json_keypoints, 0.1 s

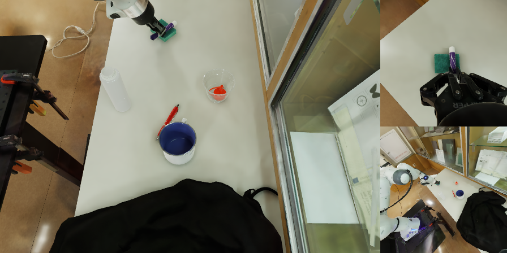R 576 325 31, 34 29 -89, 65 -76 0, 17. Camera 643 -399 697, 2 45 -89, 100 -6 -1
{"arm": {"points": [534.7, 290.5, 138.0, 563.9, 339.3, 30.8, 587.5, 311.4, 30.8]}}

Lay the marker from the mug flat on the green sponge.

{"arm": {"points": [541.6, 294.3, 141.2, 577.5, 339.3, 35.4, 590.9, 323.8, 35.3]}}
